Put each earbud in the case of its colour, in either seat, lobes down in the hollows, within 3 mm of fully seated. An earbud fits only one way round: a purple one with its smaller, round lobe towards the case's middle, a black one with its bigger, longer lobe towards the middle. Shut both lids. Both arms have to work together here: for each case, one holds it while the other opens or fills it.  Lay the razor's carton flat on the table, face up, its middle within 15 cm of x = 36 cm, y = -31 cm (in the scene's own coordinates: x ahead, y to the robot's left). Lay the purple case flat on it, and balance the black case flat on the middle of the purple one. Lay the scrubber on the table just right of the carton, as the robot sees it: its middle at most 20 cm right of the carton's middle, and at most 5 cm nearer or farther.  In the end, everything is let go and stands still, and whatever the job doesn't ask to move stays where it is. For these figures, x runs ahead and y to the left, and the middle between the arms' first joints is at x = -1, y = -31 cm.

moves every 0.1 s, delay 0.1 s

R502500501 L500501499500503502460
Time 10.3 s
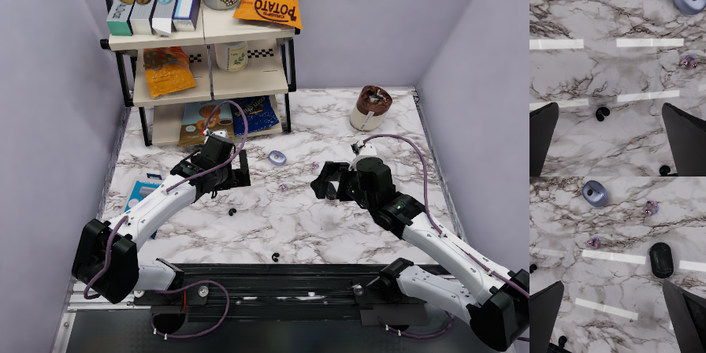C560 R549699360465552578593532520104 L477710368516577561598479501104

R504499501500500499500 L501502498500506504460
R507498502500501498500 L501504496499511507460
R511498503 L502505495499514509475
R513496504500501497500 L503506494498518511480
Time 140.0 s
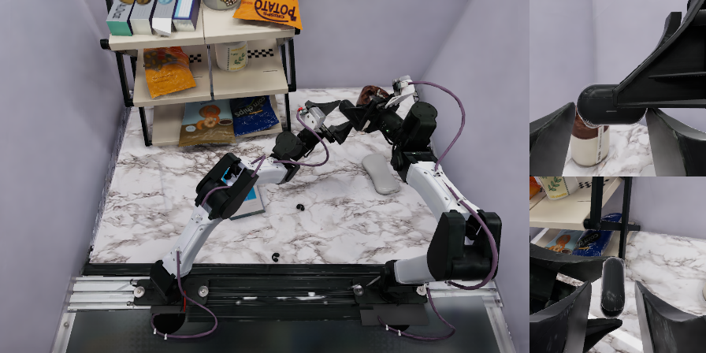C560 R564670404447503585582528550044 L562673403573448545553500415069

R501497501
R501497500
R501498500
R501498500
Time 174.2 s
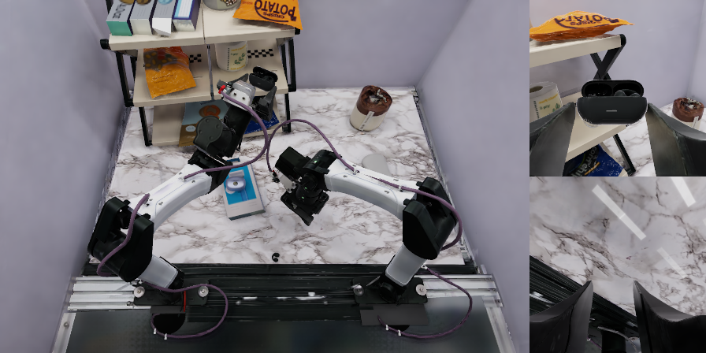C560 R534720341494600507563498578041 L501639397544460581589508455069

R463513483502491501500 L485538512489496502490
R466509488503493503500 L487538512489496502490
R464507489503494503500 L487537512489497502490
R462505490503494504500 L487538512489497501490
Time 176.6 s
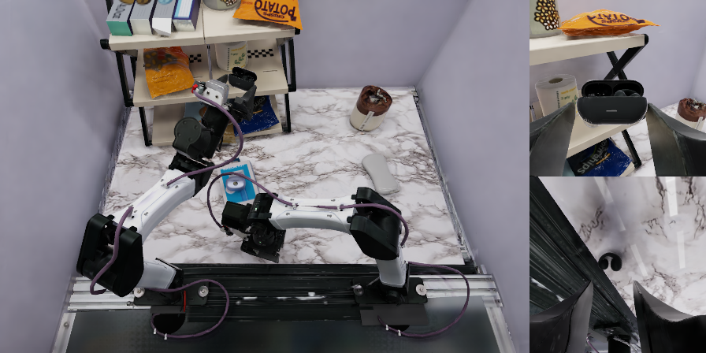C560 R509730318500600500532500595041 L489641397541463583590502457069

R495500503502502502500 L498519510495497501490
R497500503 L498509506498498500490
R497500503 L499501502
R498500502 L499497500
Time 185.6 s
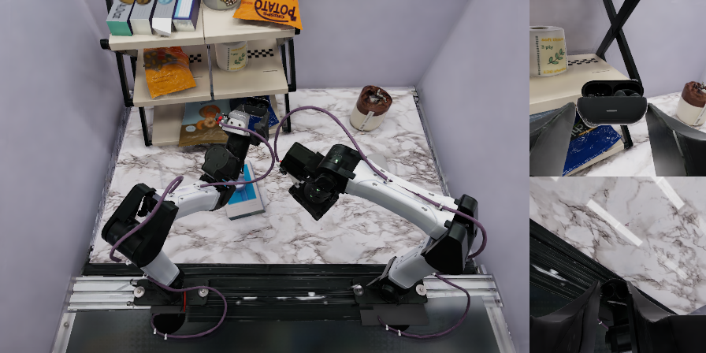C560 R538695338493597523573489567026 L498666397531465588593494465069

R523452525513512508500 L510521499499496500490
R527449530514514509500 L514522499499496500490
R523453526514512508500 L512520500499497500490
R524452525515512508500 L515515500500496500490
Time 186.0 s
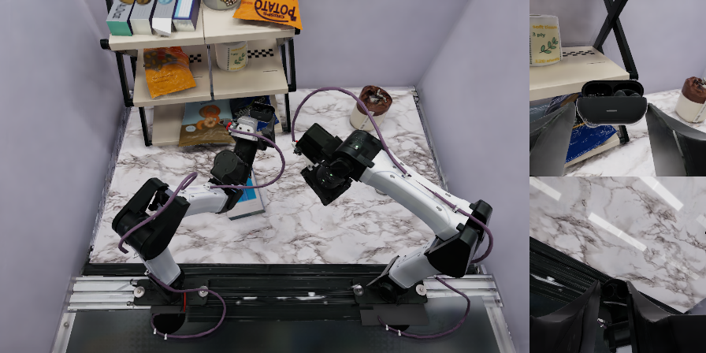C560 R544687345492595531581488557026 L502672397530468590594494467069

R525452526515511508500 L518509500501495499490
R528448531516513508500 L524508499501495499490
R525453526515511507500 L519505499501496499490
R524454525515510506500 L519505499501495499490
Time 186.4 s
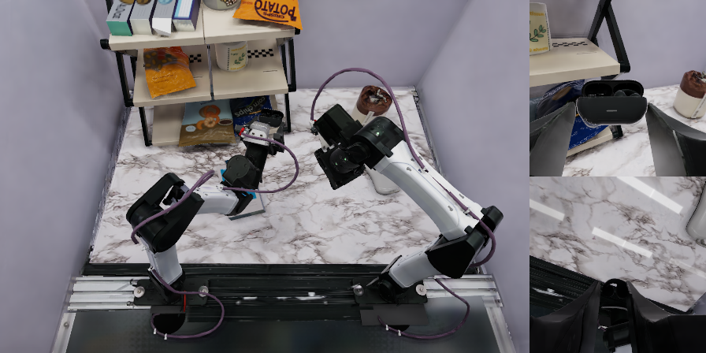C560 R550679353493592539588488545026 L509676396528468591595494469069

R524455526515510506500 L521505500502494498490
R527452531516512507500 L529506499502494498490
R527451537518514507500 L537510496501495500490
R524454538518515506500 L539510495500495501490
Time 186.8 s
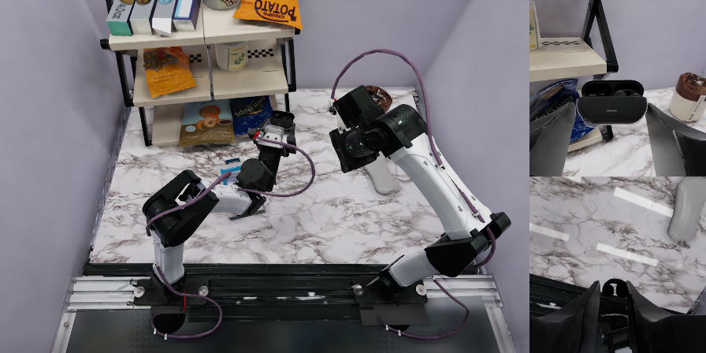C560 R557671361494587548594489533026 L518677395524467591596494472069

R519460533516513505500 L531506497501494500490
R514462534516513505500 L532507497501494500490
R509462536518515506500 L534509497501494501490
R506463533518514507500 L531510497500495502490
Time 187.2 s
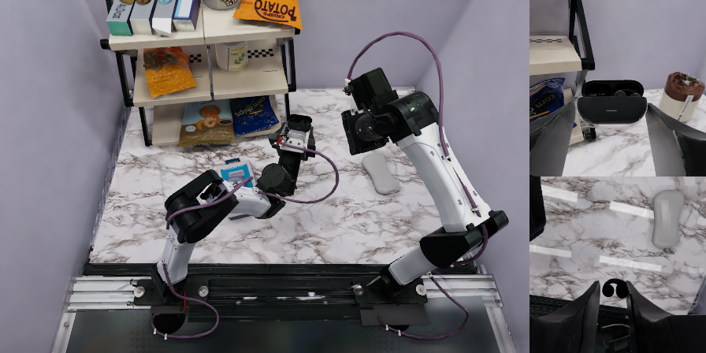C560 R561666369498584555597487522026 L530678394521466592597493475069

R503465535519516508500 L535510495500496503490
R502465536519517508500 L536510494501496503490
R502465533519516508500 L532509497501496503490
R500467535519516508500 L536512496501496504490
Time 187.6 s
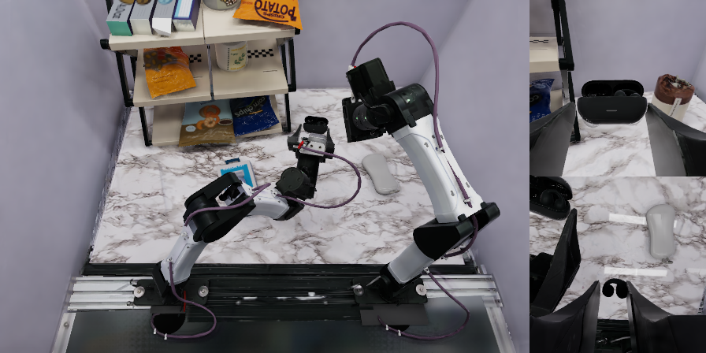C560 R560664377503579561599488511026 L542678392519464591597494477069

R499469535520517508500 L538512495500496505490
R499468531519515508500 L533509497501496504490
R498470532519515509500 L536508496500497506490
R498472532519515509500 L538509497499497508490
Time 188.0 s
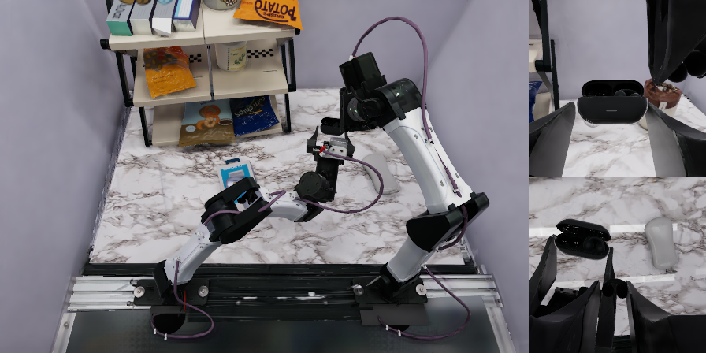C560 R559665385509576565599490499026 L553677390517462591598494480069

R499471528519513508500 L533509500499497508490
R500476529518512508500 L534510500499498510490
R501481529517512507500 L533513500498498511490
R502483523515509506500 L526514501498498510490
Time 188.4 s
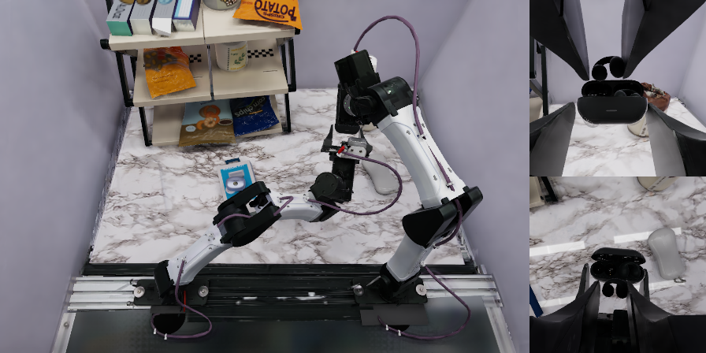C560 R557664391512570570599494489026 L562674389515460591598495482069

R507491520512507505500 L518516500498499509490
R510494517511506504500 L510519500497499509490
R511492515511505504500 L507518501498499507490
R513485513512504505500 L506517501498500506490
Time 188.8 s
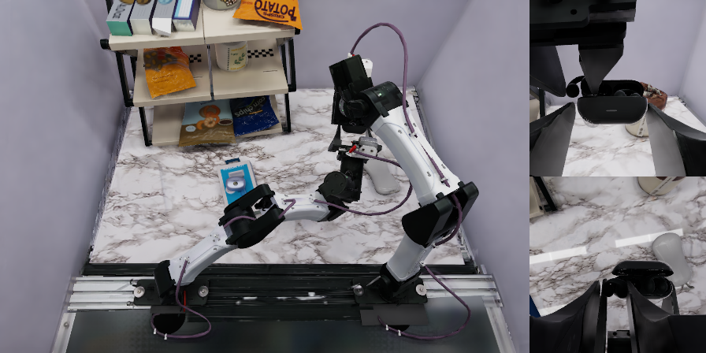C560 R557672395514570570599493486026 L565675389515462591599499483069

R513477510512504505500 L506512500499500505490
R513473507512503505500 L504507500499500503490
R512471506512502505500 L503503500
R512472506512502505500 L502501500
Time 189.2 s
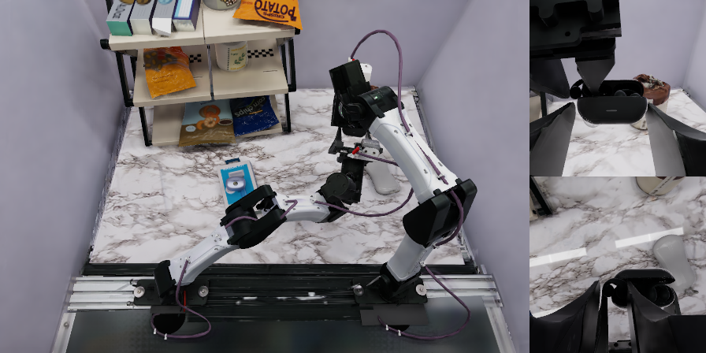C560 R559676396515570570599494484026 L566678390517464592599503483069

R512474506512501504500
R512475507511501504500
R512475507511501503500 L500497499
R511473507510501503500 L499495499
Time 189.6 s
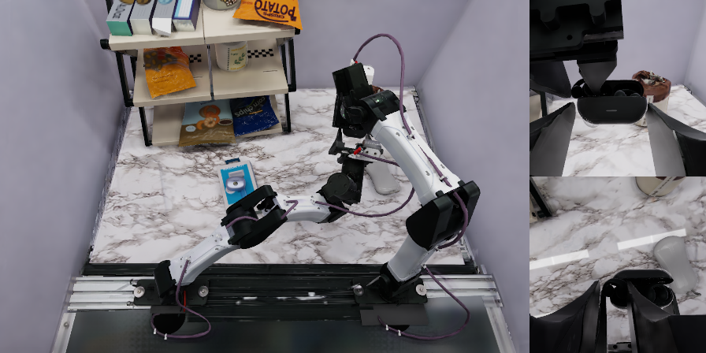C560 R560677397514569570599496484026 L567680390517465592598505483069

R510472507510502503500 L499494498
R510472506510502503500 L499494498
R510471506510502502500 L499494498
R510471506510502502500 L499494498
R510471506510502502500 L499494498
R510473506510502502500 L499494499
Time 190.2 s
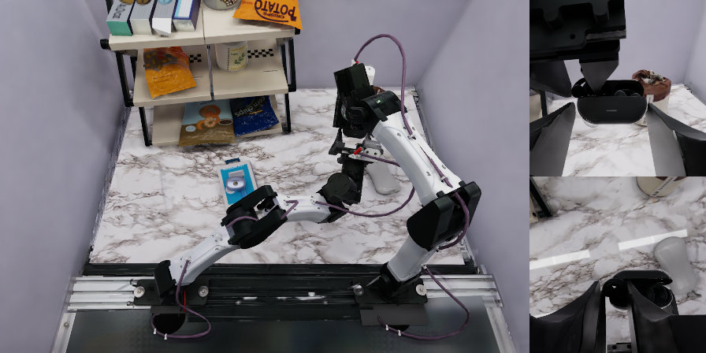C560 R561676397514568572599497484026 L567679390517464592599504483069

R506477505508501502500 L499496499
R502484503506501501500
R498492502503500500500 L500503500
R498496500 L500504502499500503490
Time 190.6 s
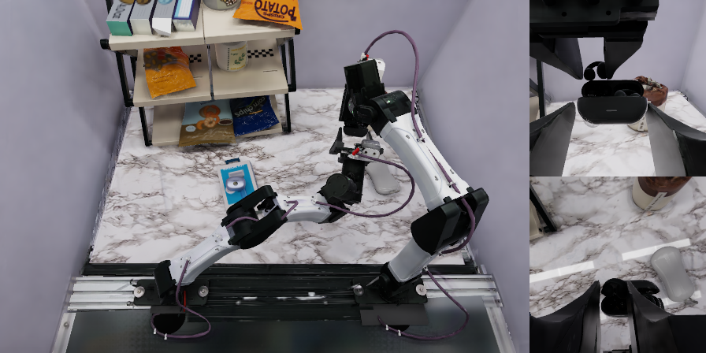C560 R563671399514563576598499482026 L567677389516462591599500483069

R497497499 L500504503499500503490
R498498499 L499504503499500503490
R498498499 L499504503499500503490
L500504502499500503490
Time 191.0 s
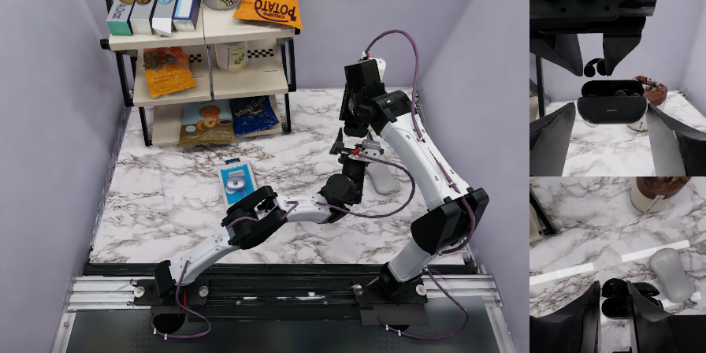C560 R563670399515563576598499482026 L567677389516463591599501483069

L500503501
L500502500
R499501499
R499502499
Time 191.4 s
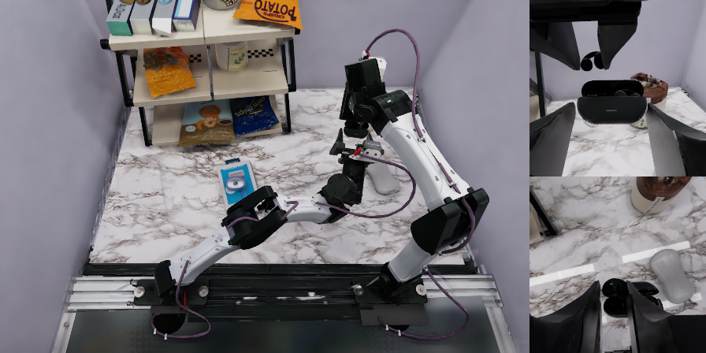C560 R563670399515562577598499482026 L567679389517464592598503483069

R499502498 L499497500
R500503498 L499495500
R500503498 L499495500
R501503499 L499495500
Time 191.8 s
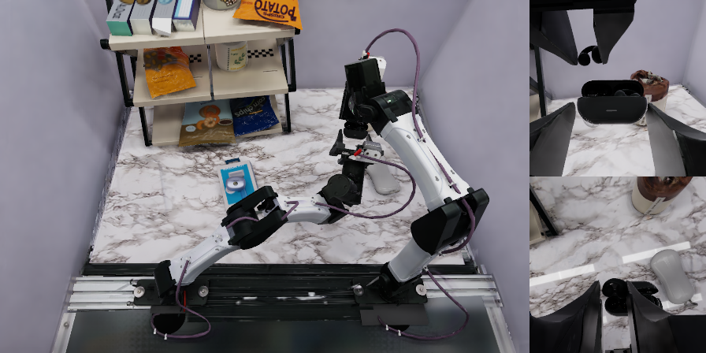C560 R563669399514562577598499482026 L567679389517464592598504483069

R500503499 L499496500
R500502499
R500502500
R500502500
